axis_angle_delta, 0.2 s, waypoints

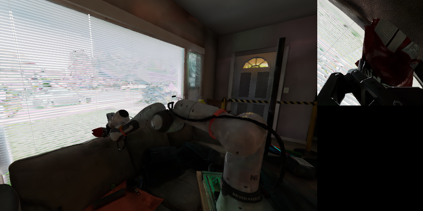R 837 -484 493, 70 -41 -59, 3 84 -55, 78. Camera 231 461 894, 15 -97 -17, -99 -15 -1

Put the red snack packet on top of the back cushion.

position: 0.0 0.0 0.0; rotation: -0.12 -0.99 -0.06 0.4; gripper: 8.8
